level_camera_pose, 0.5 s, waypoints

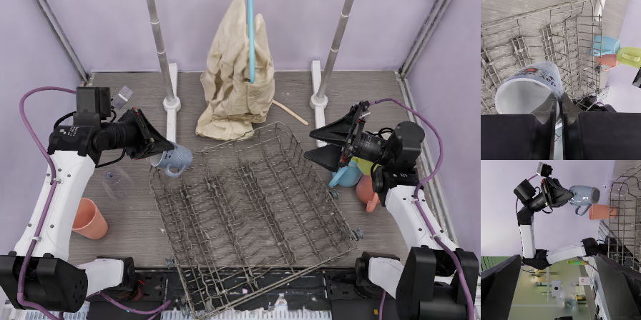R 152 676 424, -92 -1 39, 1 100 3, 88. L -190 714 447, 55 66 51, 71 -69 14, 6. Camera 977, -2 87 49, 100 2 0
R538669356408499539501600503088 L453678362555566551571431514006

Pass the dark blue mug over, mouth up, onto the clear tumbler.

R538670356407501537500600497089 L417694359492592539597498523000
